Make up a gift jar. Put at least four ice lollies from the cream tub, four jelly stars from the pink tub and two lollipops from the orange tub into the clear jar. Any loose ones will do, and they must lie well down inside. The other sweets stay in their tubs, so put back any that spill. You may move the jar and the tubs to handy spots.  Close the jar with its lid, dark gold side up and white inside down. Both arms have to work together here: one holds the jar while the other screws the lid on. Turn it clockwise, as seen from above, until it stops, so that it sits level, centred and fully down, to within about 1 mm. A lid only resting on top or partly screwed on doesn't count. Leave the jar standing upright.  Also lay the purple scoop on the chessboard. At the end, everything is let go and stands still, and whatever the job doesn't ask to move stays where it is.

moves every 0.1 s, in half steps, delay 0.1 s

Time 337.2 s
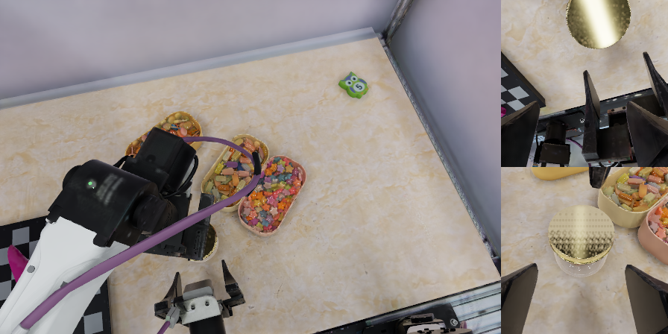C568 R476662262476519595597497525085 L466643269502600510599500485085

done
